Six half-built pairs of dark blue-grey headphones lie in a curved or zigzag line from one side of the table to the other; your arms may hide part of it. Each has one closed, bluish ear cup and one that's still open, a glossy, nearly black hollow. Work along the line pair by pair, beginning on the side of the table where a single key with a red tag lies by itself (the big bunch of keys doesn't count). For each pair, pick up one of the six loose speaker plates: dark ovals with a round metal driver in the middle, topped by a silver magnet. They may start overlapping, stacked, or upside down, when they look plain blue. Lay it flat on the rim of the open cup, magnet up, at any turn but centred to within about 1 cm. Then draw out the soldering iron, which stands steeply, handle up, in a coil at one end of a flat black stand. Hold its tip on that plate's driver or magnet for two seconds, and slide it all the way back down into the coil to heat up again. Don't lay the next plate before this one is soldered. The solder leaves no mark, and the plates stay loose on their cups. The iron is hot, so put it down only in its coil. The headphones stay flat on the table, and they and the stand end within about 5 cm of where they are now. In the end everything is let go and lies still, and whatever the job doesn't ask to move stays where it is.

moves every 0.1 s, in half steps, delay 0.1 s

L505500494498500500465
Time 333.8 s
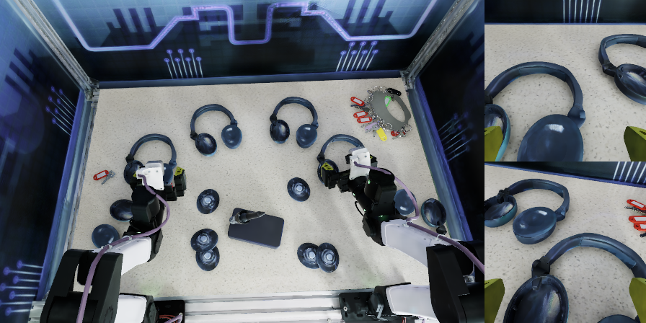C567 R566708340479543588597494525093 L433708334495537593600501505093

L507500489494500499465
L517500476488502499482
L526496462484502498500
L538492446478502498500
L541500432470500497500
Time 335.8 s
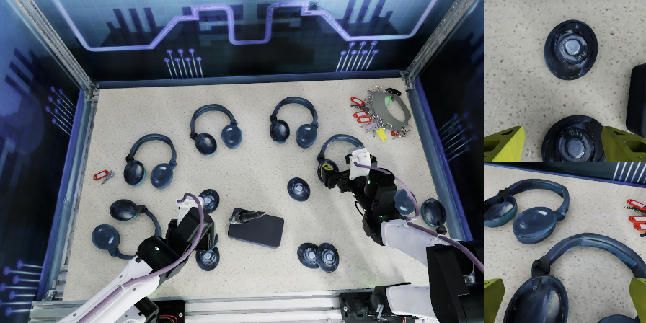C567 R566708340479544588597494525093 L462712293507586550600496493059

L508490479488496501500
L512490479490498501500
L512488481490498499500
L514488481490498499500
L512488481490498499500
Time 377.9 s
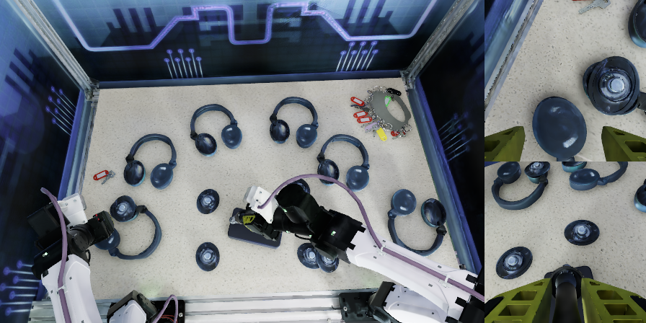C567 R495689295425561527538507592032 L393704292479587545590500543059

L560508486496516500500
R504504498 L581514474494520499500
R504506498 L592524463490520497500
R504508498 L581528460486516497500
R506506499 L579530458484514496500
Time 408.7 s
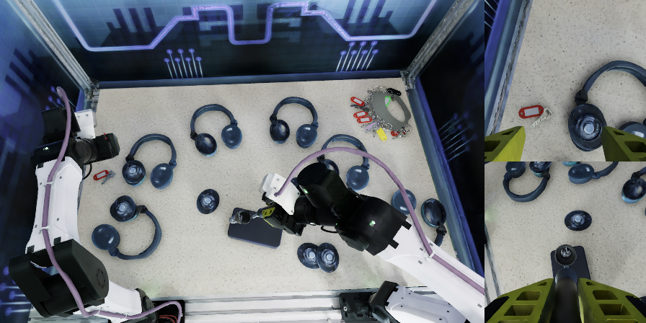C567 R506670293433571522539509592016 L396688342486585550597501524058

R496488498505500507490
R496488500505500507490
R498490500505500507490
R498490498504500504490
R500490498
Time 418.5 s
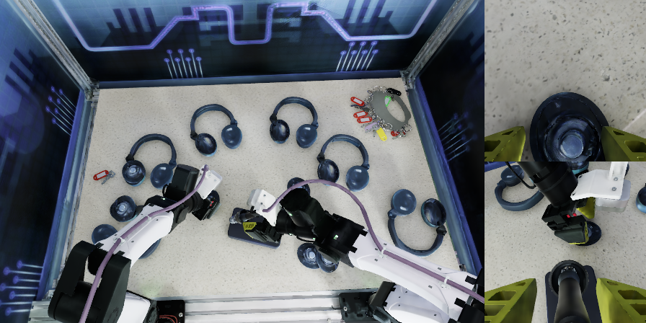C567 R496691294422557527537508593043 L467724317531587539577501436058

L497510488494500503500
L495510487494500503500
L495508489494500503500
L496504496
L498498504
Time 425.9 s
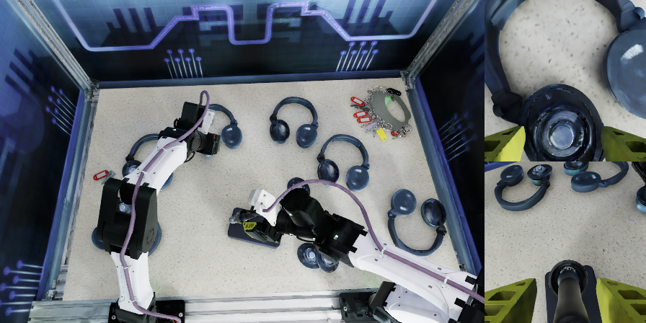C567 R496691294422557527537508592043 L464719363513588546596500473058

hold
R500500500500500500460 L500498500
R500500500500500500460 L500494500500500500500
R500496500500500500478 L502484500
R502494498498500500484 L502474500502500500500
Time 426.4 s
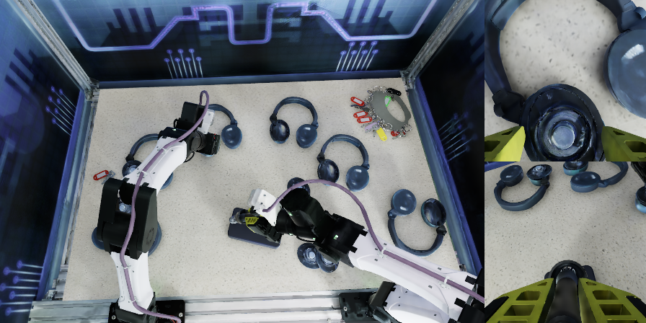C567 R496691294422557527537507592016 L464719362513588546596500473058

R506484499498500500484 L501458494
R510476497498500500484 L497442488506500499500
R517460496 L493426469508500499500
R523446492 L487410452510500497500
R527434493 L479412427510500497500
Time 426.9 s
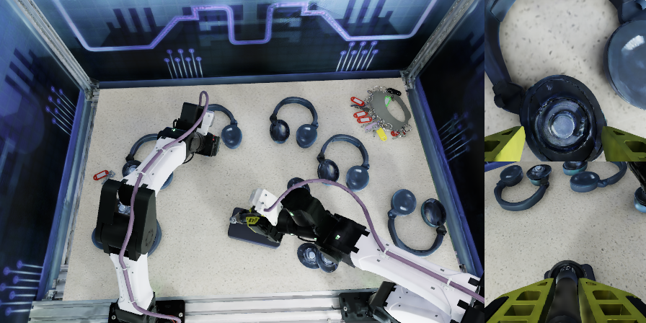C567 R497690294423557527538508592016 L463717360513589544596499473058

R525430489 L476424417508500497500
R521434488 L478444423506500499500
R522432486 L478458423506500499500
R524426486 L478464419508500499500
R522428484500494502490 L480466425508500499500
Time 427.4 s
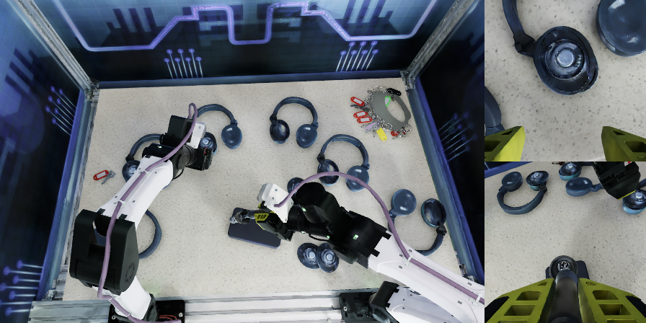C567 R503681294424559529540508591016 L458710344512589545597500474058

R526416483502494504490 L482458438512500497500
R530408481502494504490 L483458448514500497500
R522424482500494504490 L488466463512500497500
R513424491502494504490 L491468473512502497500
R508430499500496504490 L494470481512502497500
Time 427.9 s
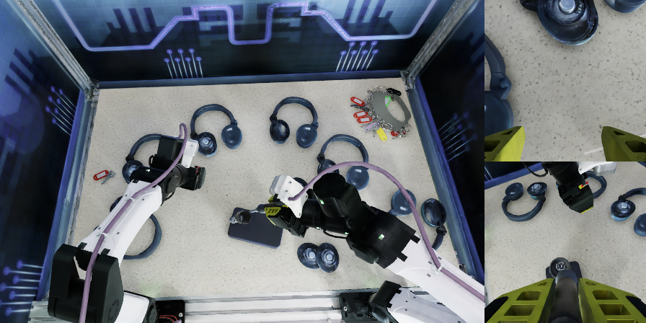C567 R508668294424558531541506591016 L454708331512589545597500475058

R494434521502500504490 L496474483510502497500
R480442540503502506490 L501472492510502497500
R460472556503504506490 L502472500510502497500
R453492567503508506490 L502474500510502497500
R451488567507510509490 L502474500510502497500
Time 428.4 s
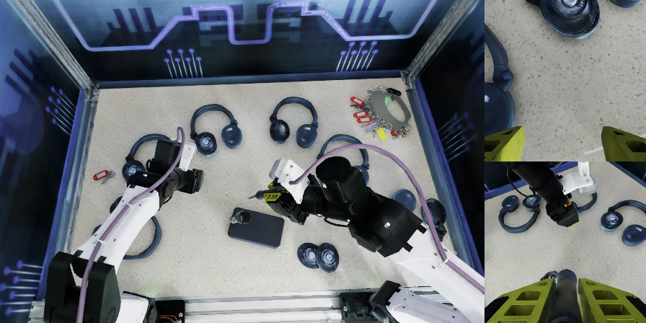C567 R506661300425557533544506590016 L453708329512588545597500475058

R446476577514512516490 L504474500510502497500
R441468584518516520490 L504478500510502497500
R436470592520516522490 L504486502506502499500
R448466573516514520490 L502496500
R448468573518514520490
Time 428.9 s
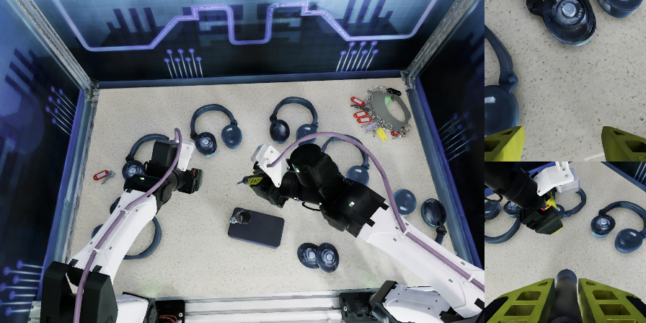C567 R498668312427557539550505587016 L453705329513586549597500475058

R446468577518514520490
R437474588520516520490
R446476571516514518490
R446476571516514520490
R442472574518514520490
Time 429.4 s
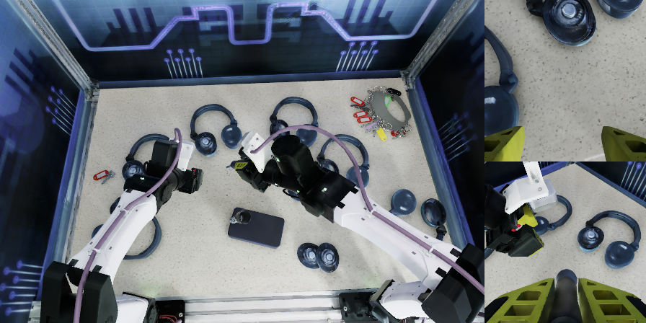C567 R491672324429553546556503583016 L453704329513586549597500475058

R433476585520516522490
R445478569516512520490
R447482565516514520490
R445482569518514520490
R438482576518514520490
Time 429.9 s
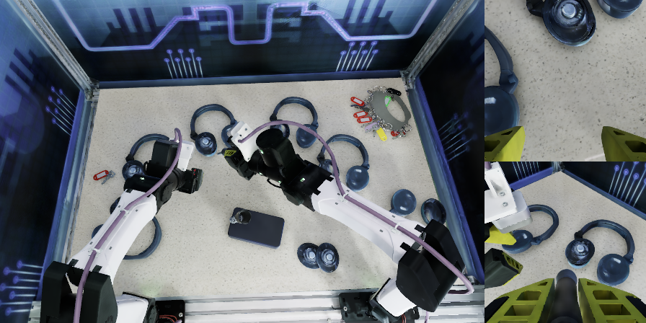C567 R484678335431549554562501578016 L453704329513586549597500475058

R440496576516514518490
R447500567514514518490
R452496555514512518490
R459492544514510516490
R462488536512506515490
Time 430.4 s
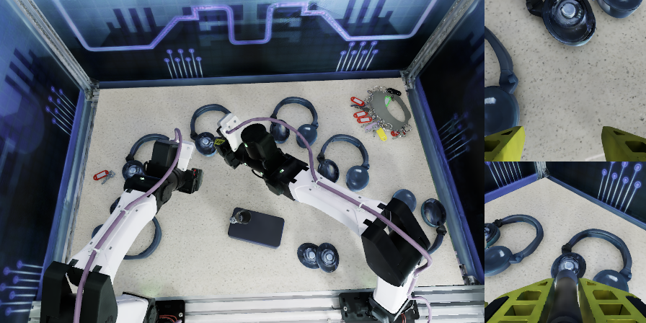C567 R477685347435545561568500573016 L453704329513586549597500475058

R465486530512506515490
R465482525510504515490
R470484519509504513490
R472484513509502511490
R473486511507502511490
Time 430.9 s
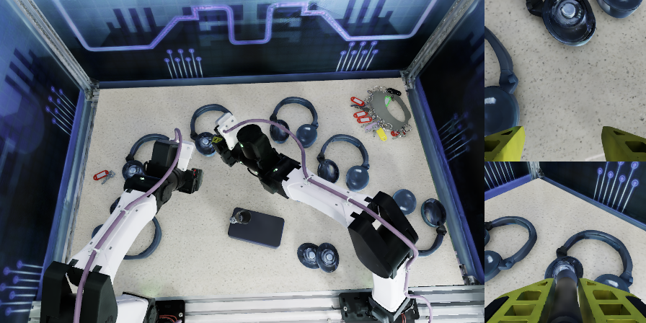C567 R476689350436544563570499571016 L453704329513586549597500475058

R473488509507500511490
R475492507507500511490
R475492507507500511490
R475490505505500509490
R477492506505500509490
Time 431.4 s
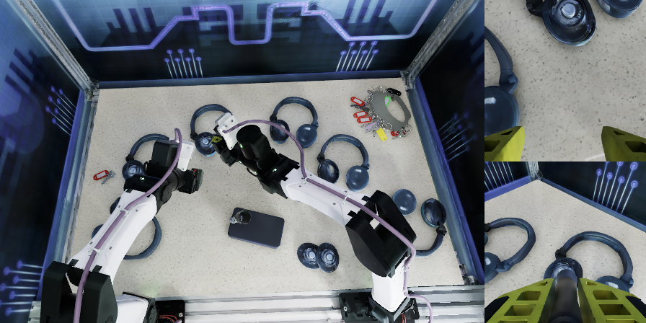C567 R475690351436543564570499571016 L453704329513586549597500475059

R477494504505500509490
R477492504505500509490
R477492504505500509490
R479494504503500508490
R480492502503500506490
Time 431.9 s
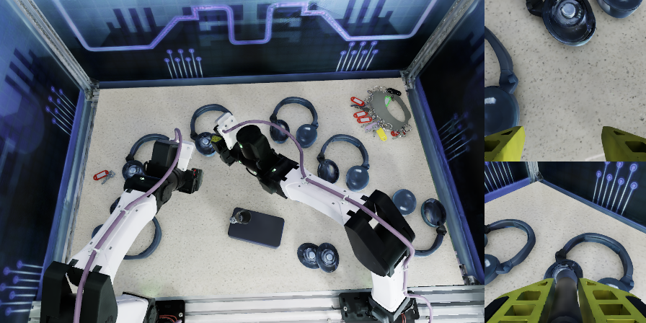C567 R475690351436542564571499571016 L453704329513586549597500475059

R484488500503500506490
R490480503504500504490
R495480506
R500488504
hold
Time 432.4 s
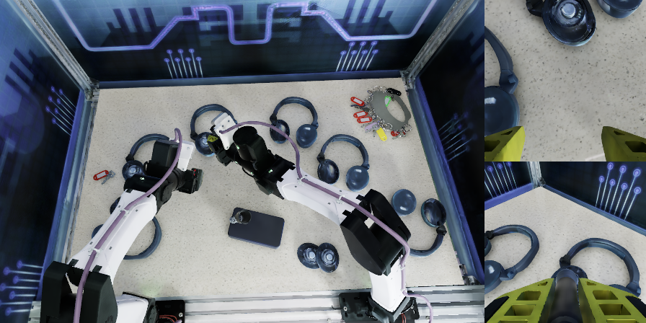C567 R472689351435539565570500571016 L453704329513586549597500475059

R504504500
R502506500
R504506500
R504504500
R502506498
R502504500
R502504500
R502504500
R502506498
R504510498
R506516499496500498490
R506524497494500495490
R507532495495500493490
R507536493493500493490
R509536495493500491490
R509542493491500491490
R509548491491500489490
R509548491491498491490
R511546491491500491490
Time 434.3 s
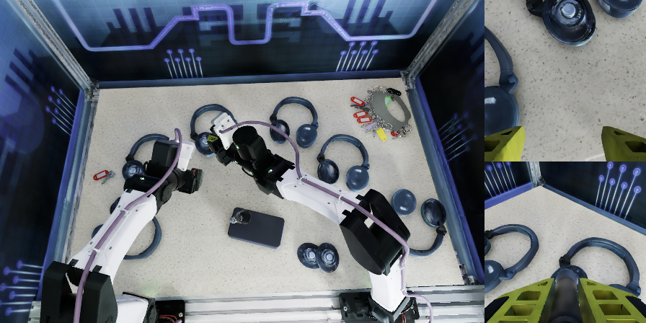C567 R472690351435540565571500571016 L453704329513586549597500475059

R509546491491500491490
R509544489491498491490
R509544489491498491490
R509542489491498491490
R507540489491498491490
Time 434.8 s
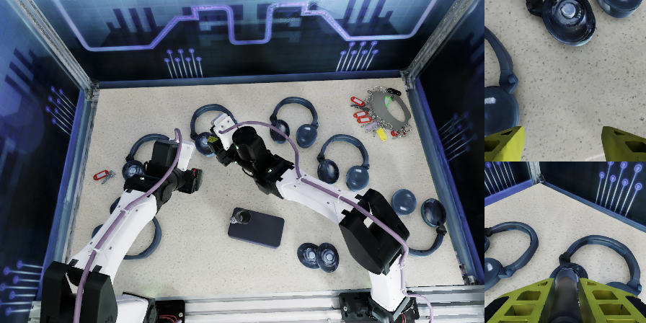C567 R472691351435541564571500571016 L453704329513586549597500475059

R507540491493498491490
R507538491493498493490
R507534491493498493490
R505524492494500495490
R502510496
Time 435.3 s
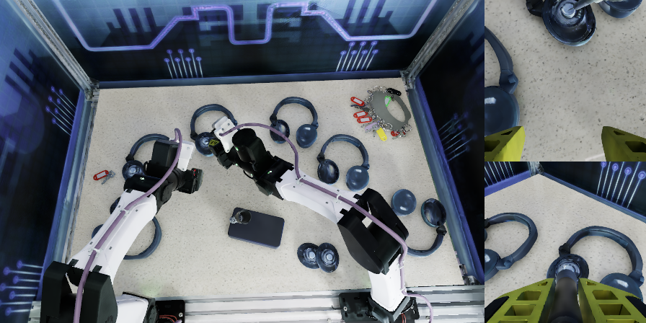C567 R473694350436544563571500571016 L453704329513586549597500475059

R502508498
R502508498
R502508498
R502508498
R502508498
R502508498
R502508498
R502508498
R502506498
R502506498
R500504498
R500500500500500500490
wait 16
R498490502502500502490
R496482504506500505490
R493472505507500507490
R493464507509500509490
R493464507509500509490
R493464507509500509490
R493464507509500509490
R491464507509500509490
R493464507509500509490
R493464507509500509490
R493460507509500509490
R493454507509500509490
R498446500507498507490
R503436494507498507490
R512420477506494505490
R524404462504492504490
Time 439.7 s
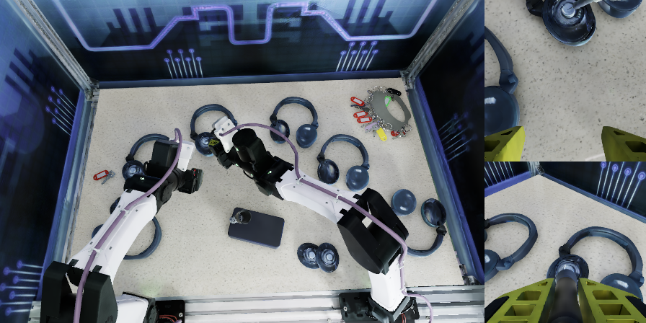C567 R473694350436544563571500571016 L453705329513586549597500475059

R536392441502488502490
R541390430500484502490
R537408435500484500490
R538430430496482498490
R542448424495480493490
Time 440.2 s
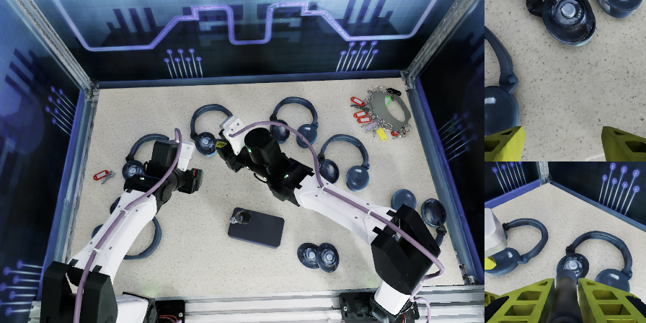C567 R479680341433543560567501574016 L453705329513586549597500475059

R551452415493480491490
R553444413495478493490
R553436413496478496490
R554440411494478495490
R539456434496484496490
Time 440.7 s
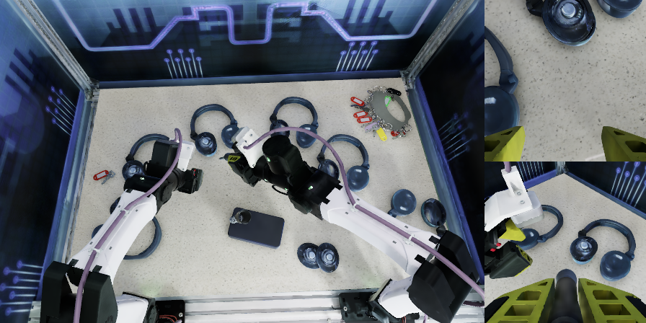C567 R488674328430549552560502580016 L453705329513586549597500475059

R541462434494484495490
R546466428493482493490
R555462415493480493490
R543460430496484496490
R546458428496482496490
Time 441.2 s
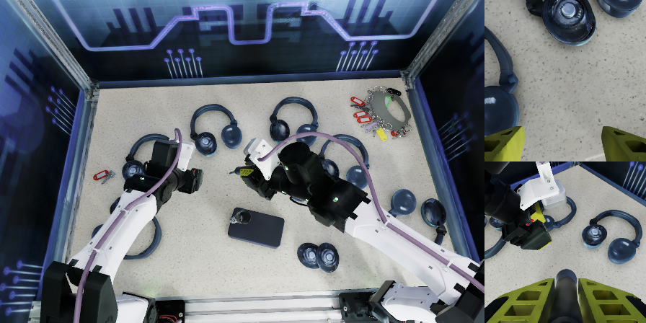C567 R495668316427552545554503584016 L453705329513586549597500475059

R548466425493482493490
R553468413491480493490
R558466406491478493490
R556472405491478493490
R544484424493482493490
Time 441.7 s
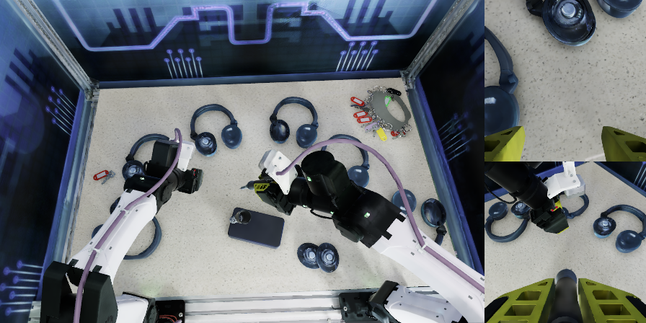C567 R503662305425555537547504588016 L453705329513586549597500475059

R533502433491484493490
R527512436491484493490
R520510446492486495490
R513508457496488498490
R504506462500488502490
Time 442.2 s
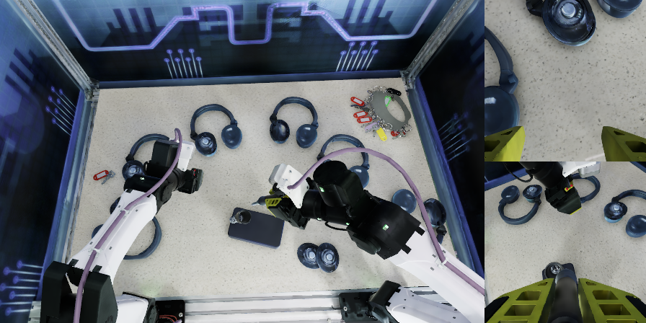C567 R508664297427560531544507590016 L453705329513586549597500475059

R500506466500488502490
R497500472502488504490
R492486479505490509490
R490484483505490509490
R488482485507490511490
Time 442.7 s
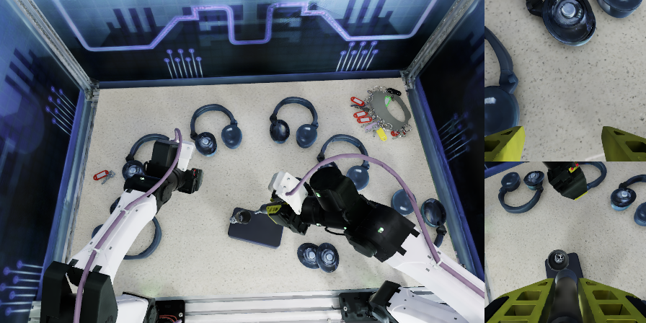C567 R509670295428564528543508590016 L453705329513586549597500475059

R485478486507492511490
R485482486507492511490
R487478487507492509490
R489476489507492509490
R491472489507494509490
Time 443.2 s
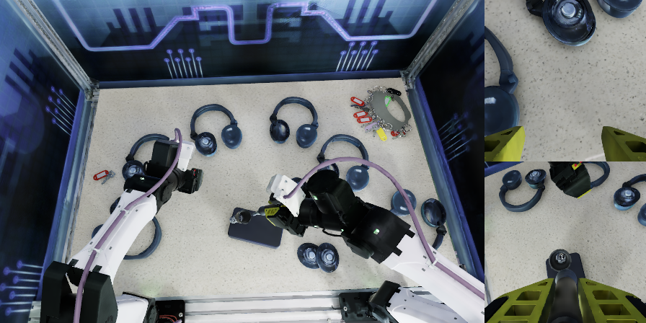C567 R508672294428563528542508591016 L453705329513586549597500475059

R491472489505494509490
R493474489505494509490
R493474489505494509490
R495476491505494509490
R497478492503494506490
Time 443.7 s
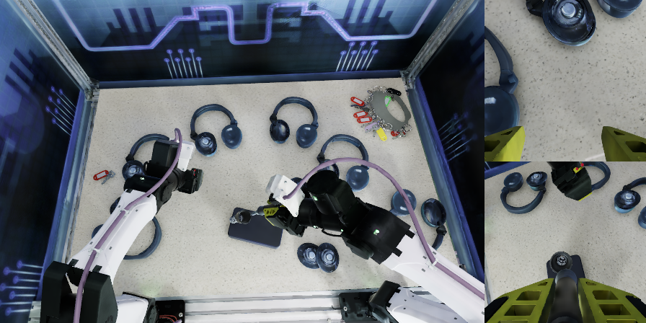C567 R507671294427562528541508591016 L453705329513586549597500475059

R497482494504496504490
R498490496
R498492498
R500494500
R500494502
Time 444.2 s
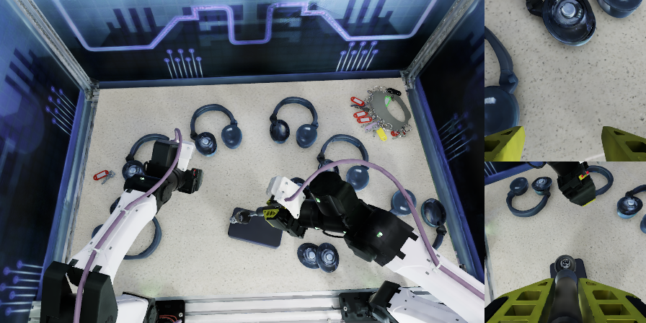C567 R506669293425560527539507592016 L453705329513586549597500475059

R500496502
R500496502
R500496502
R500496502
R500496502
R500496502
R500496502
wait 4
R498506500
R494512501
R488524503
R482538502
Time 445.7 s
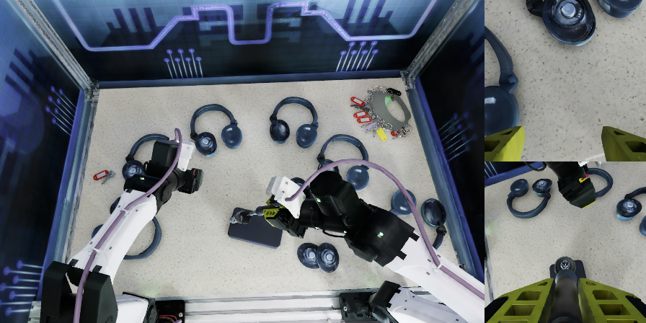C567 R506668293424559527538507592016 L453705329513586549597500475059

R479554504
R479572506494502495490
R483570510494504495490
R487564511494506495490
R493548509494506495490
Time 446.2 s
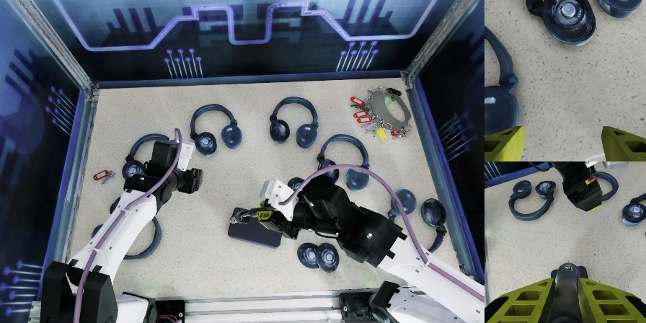C567 R503672293422557526536506593016 L453705329513586549597500475059

R495540508494506495490
R499540508495506493490
R499542506493506493490
R501542506493506493490
R501542506493506493490
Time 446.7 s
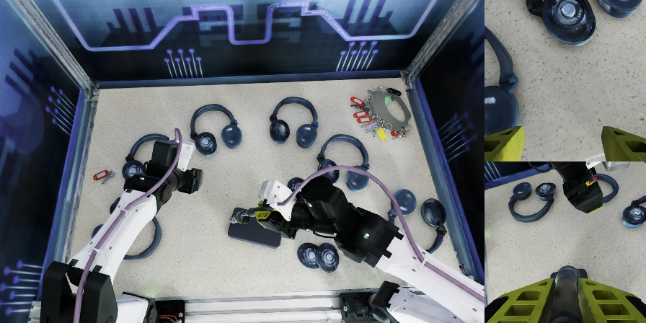C567 R502673293422556527536506593016 L453705329513586549597500475059

R500540504495506493490
R500528504496504496490
R496520504
R493518505
R489528505
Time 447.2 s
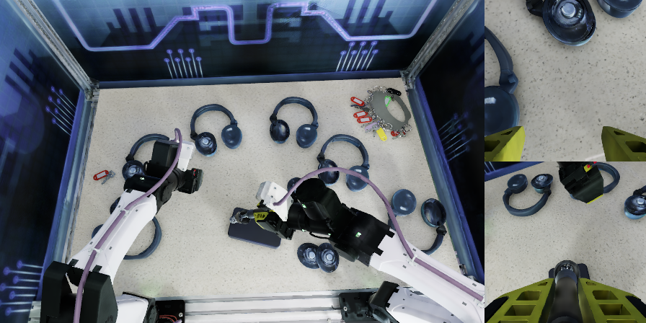C567 R501678294423559527538507592016 L453705329513586549597500475059

R490532503
R485536505
R485532507
R487526507
R489520505
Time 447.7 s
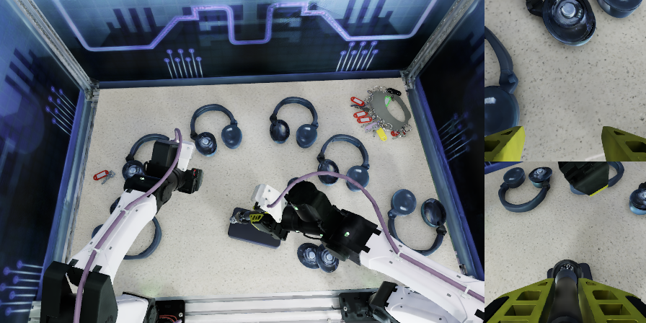C567 R499685294424560526538508592016 L453705329513586549597500475059

R489516505
R490516503
R492520503
R496518504
R496518504
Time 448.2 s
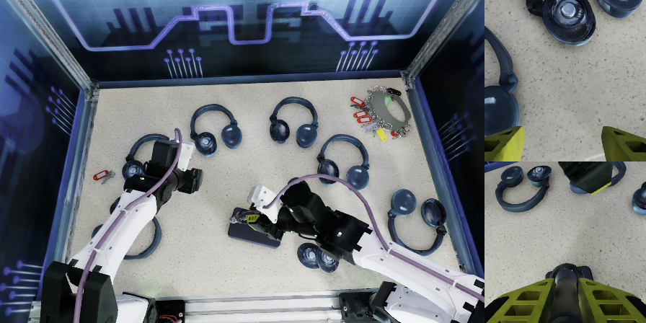C567 R497688295424559526538507592016 L453705329513586549597500475059

R496516504
R496514502
R498510502
R500506500
R502506500
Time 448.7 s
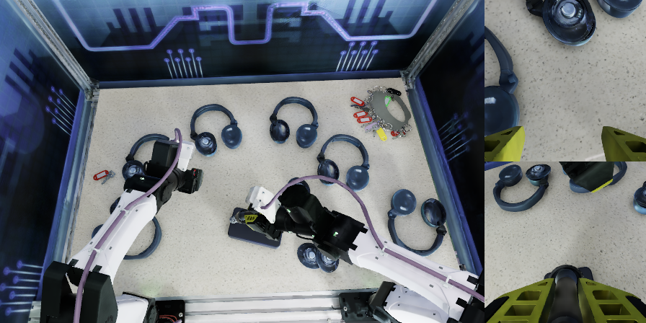C567 R496690295423559527538507592016 L453705329513586549597500475059

R502506500
R502506500
R502506500
R502506500
hold
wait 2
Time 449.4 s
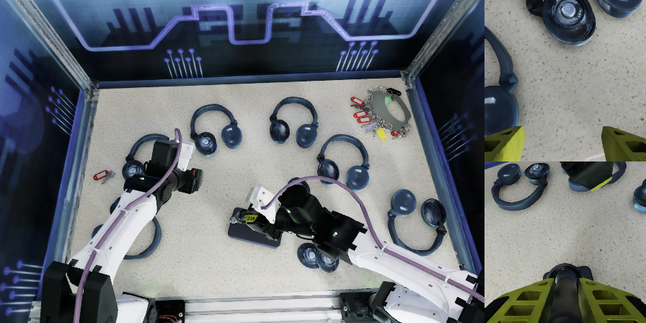C567 R496690295424559527538507592016 L453705329513586549597500475059

hold
R500500500500500498529
R500500500498500498529
R500500500498500498523
hold
hold
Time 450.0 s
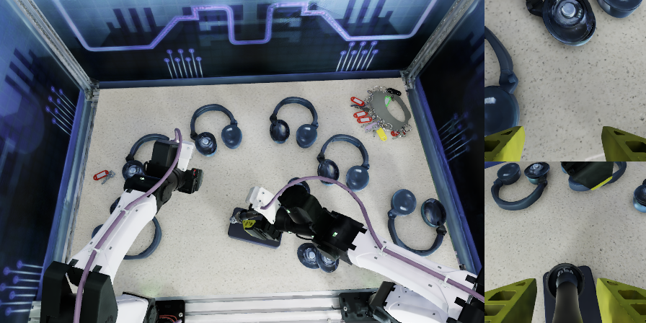C567 R496691295424559527538507592043 L453705329513586549597500475059

hold
R506496497500500500525
R511494495500500500525
R525488489500500500513
R540484484
